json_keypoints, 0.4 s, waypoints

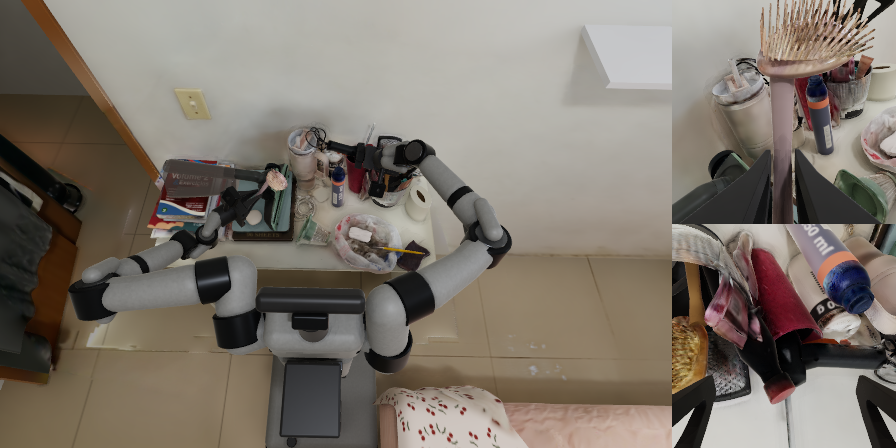R 542 -136 285, 47 24 -85, 0 96 27, 90. L 409 202 291, 70 -70 -12, -71 -67 -23, 15. Camera -176 -39 1235, 47 1 -88, 4 -100 1
{"right": {"points": [485.3, -164.8, 387.2, 542.1, -188.5, 270.5, 541.7, -82.9, 300.4]}, "left": {"points": [325.0, 286.0, 306.2, 396.9, 190.2, 287.4, 421.5, 213.4, 295.3]}}

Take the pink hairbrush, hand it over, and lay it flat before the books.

{"right": {"points": [519.0, -277.4, 334.2, 607.0, -296.0, 237.6, 567.3, -193.9, 244.1]}, "left": {"points": [326.1, 290.8, 302.1, 402.5, 199.7, 283.1, 416.8, 212.9, 287.8]}}
